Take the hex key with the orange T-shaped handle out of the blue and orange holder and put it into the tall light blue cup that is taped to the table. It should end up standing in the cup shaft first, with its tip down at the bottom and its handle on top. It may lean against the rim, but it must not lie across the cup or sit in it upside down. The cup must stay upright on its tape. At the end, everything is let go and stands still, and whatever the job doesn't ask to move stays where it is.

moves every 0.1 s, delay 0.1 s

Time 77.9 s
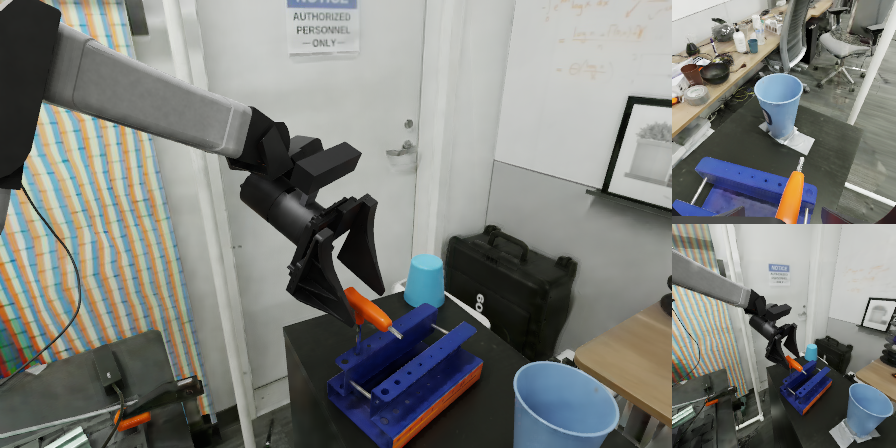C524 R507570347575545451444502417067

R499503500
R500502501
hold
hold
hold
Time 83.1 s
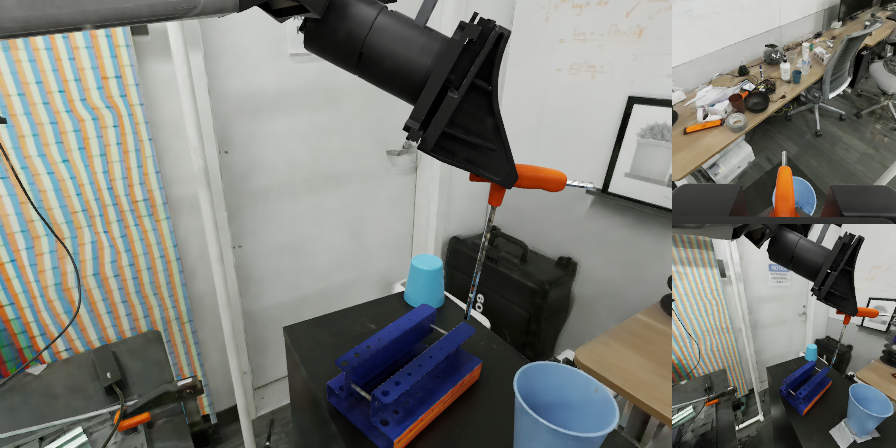C524 R538523328587543476472503404016

R534525501497483507490
R538526501498482507490
R539524501498483506490
R537529497498486506490
R534535499499487505490
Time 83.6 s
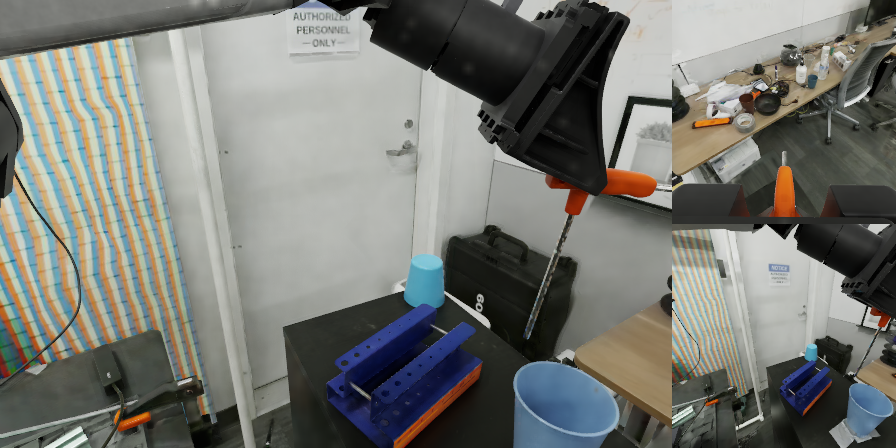C524 R550524321588545487486500401016

R530544502500489505490
R525552502500491506490
R519564505499493510490
R514578507499494514490
R511572508499495514490
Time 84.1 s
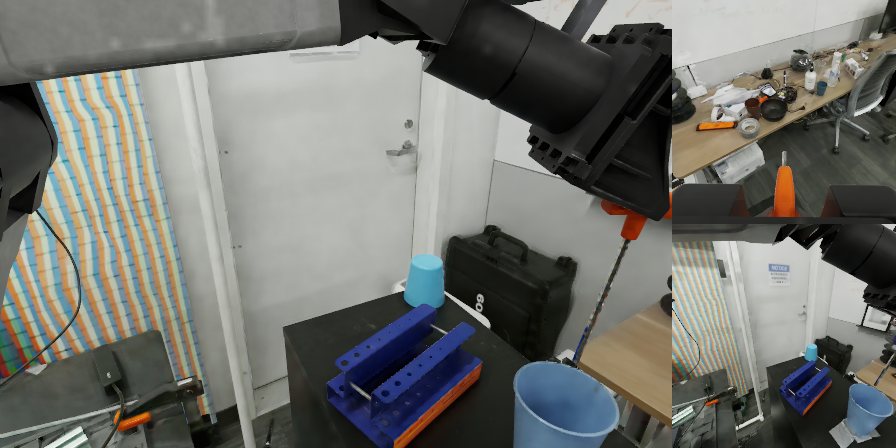C524 R559529318590544493492501400016

R508566506499496513490
R509564505500497513490
R511569504500497515490
R512574504501497516490
R511572504501498515490
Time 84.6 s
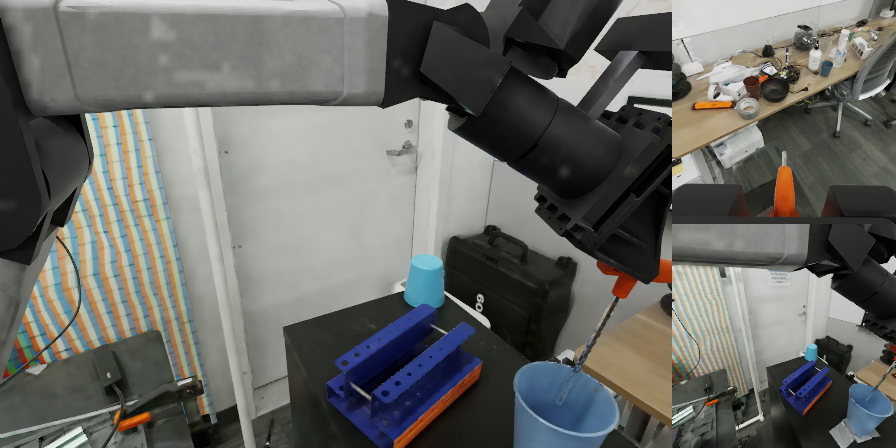C524 R562544319584553494494498400016

R509560505502498512490
R508547506502498509490
R507540506503498507490
R506538505503498507490
R505538504503499506490
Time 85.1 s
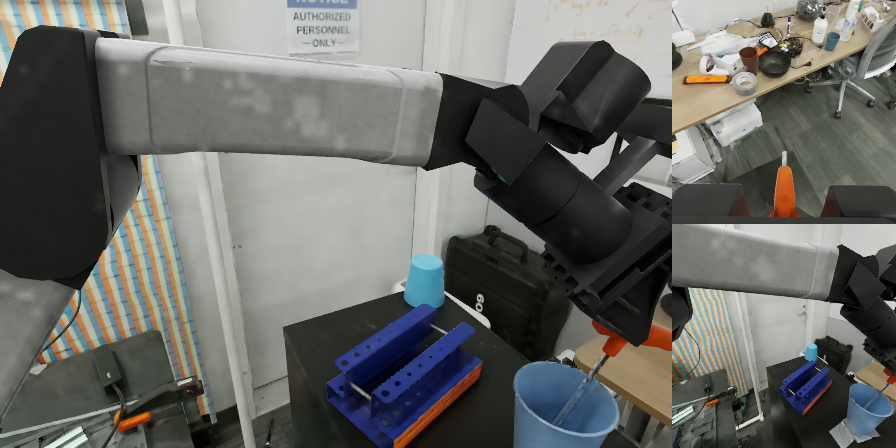C524 R564558319579561495495497400016

R504538504503499506490
R503537505503499505490
R502540505502499506490
R499545504502499508490
R497550503501498509490
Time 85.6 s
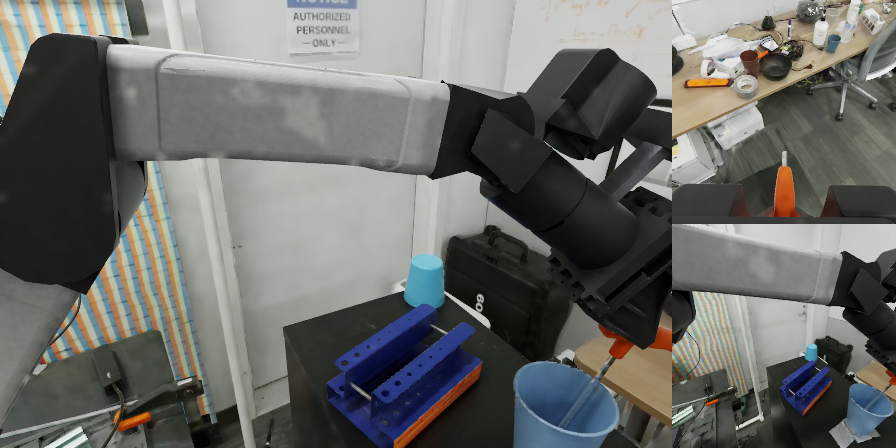C524 R565559319580560495495498400016

R497549504501498509490
R497547503501498509490
R497543503501499508490
R497542503501499508490
R497542503501499508490
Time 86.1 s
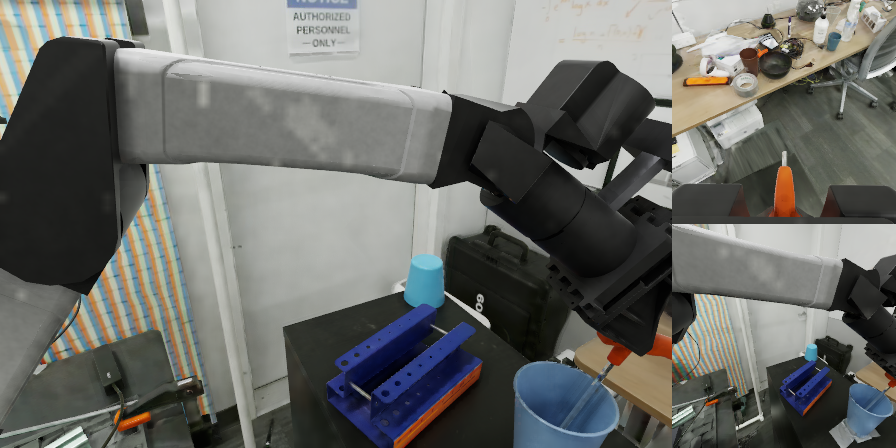C524 R565561319579560495495498400016

R497541504502498508490
R497537503501499508490
R498525502501499506490
R499508501
R499497500
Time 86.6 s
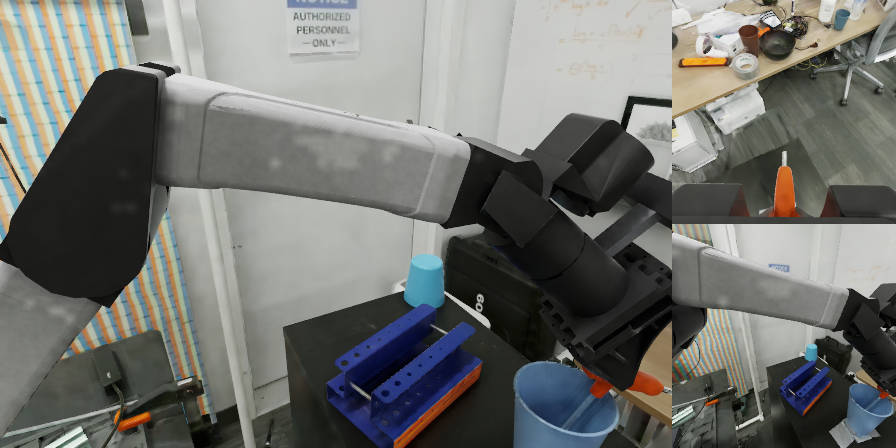C524 R565572320575566496496499400016

R499496499
R499496500
R499496500
R499496500500500499540
R499496500500500499540
R499496500500500500540
R499496500500500499532
R501493501500500498513
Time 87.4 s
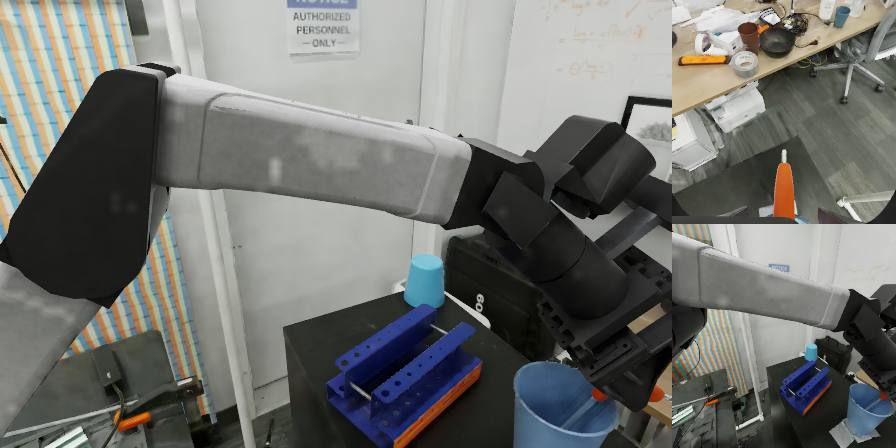C524 R564572319574567496496499400064

R502492501500500498506
R497477501
R492462501
R479442503501500496500
R472420506502500492500
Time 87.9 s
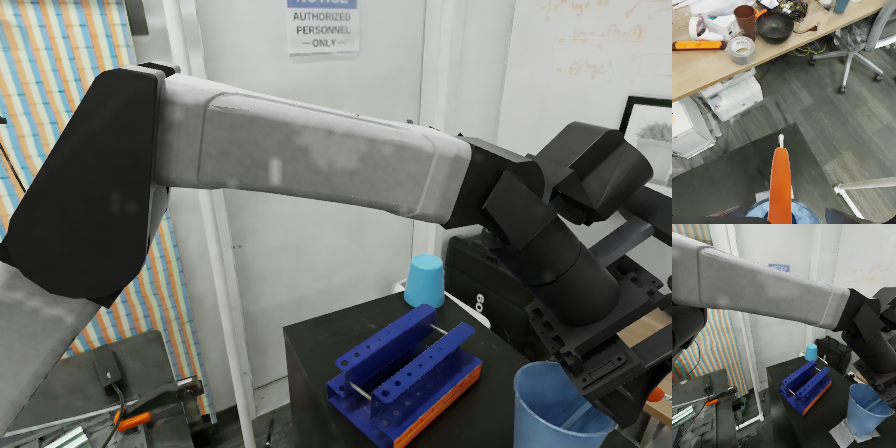C524 R560574318569572495496497400074

R479425505502500490500
R488449505502500491500
R495483506500500497500
R497505506
R498508506
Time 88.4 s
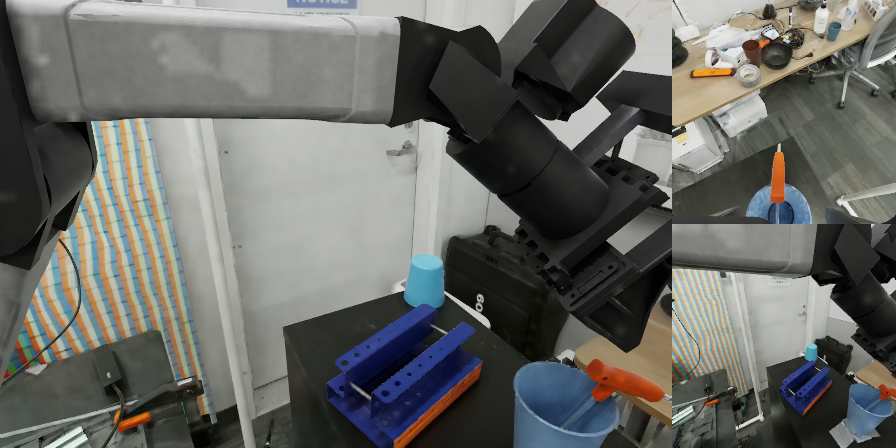C524 R555552318576565497495501400074

R498508506
R499507505
R499507502
R500507499
R501506498
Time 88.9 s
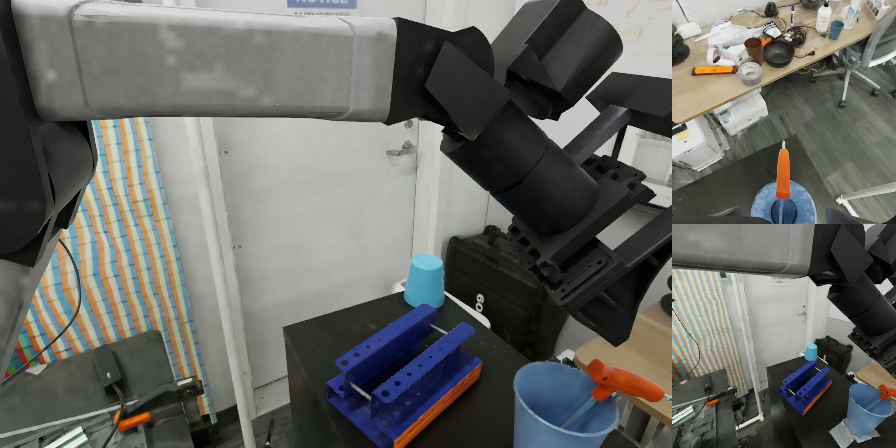C524 R554552319576565497496500400074

R501506499
R501504500
hold
hold
R501497500
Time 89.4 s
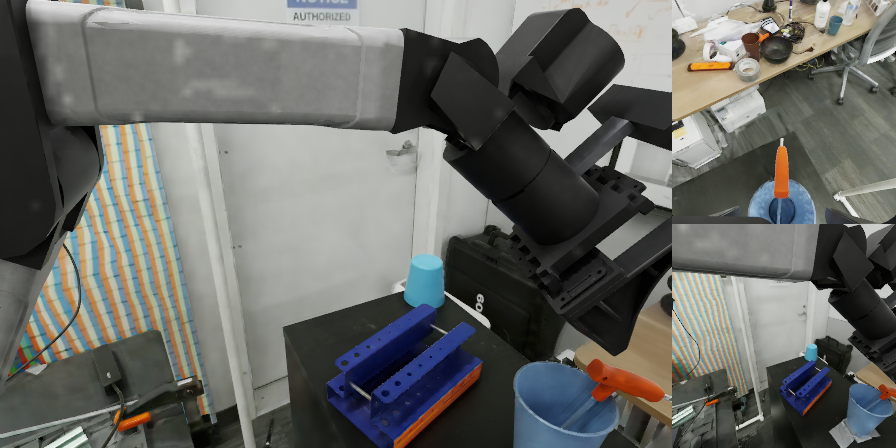C524 R554554319574567496495499400074

R501497500
R501497500
R501497500
R501498500
R501498500
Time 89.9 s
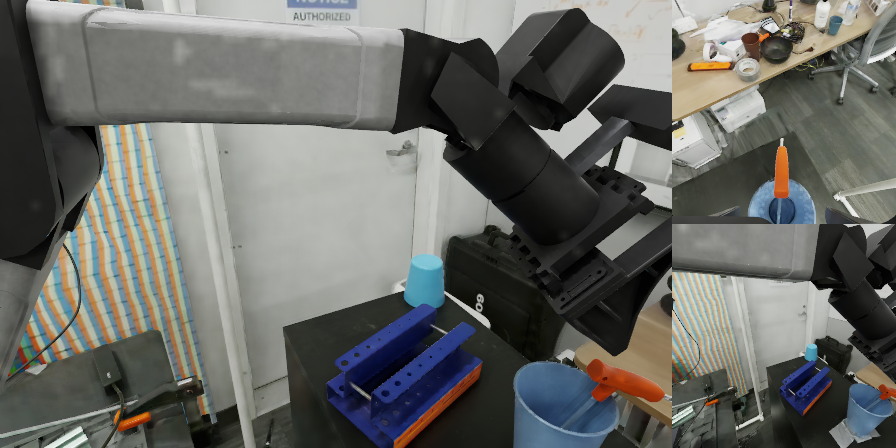C524 R554554319574567496495499400074

R500498500
R500498500
R500498500
R500498500
R500498500
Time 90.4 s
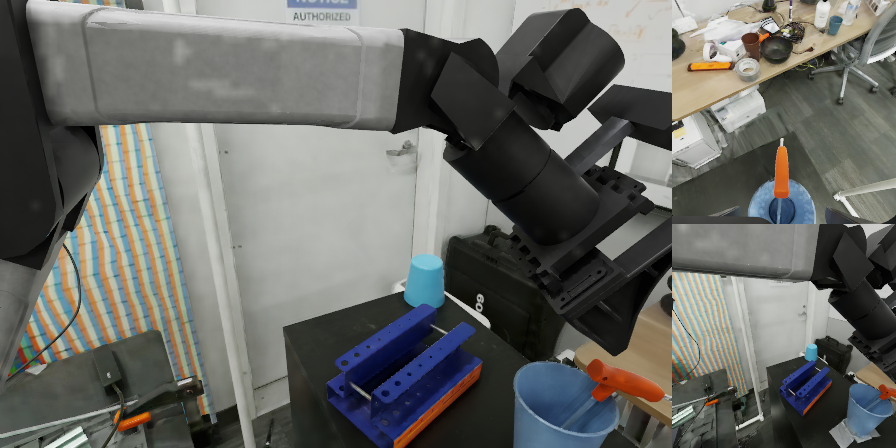C524 R554554319574567496495499400074

R500498500
R500498500
R500498500
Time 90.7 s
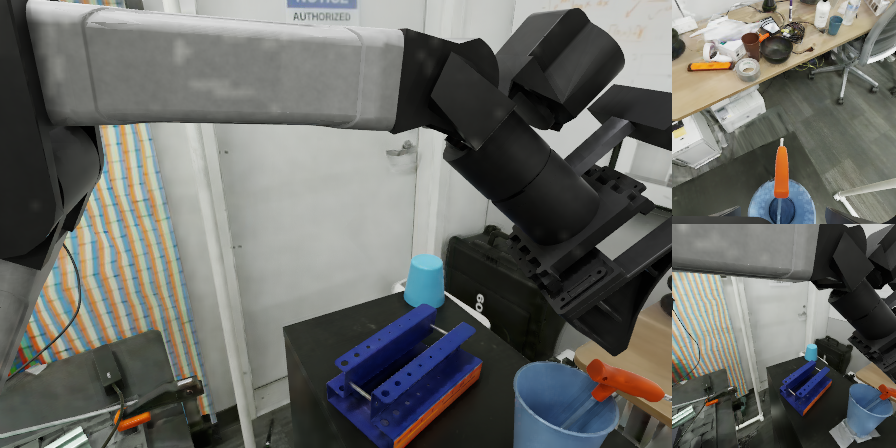C524 R554554319574567496495499400074

R500498500
done
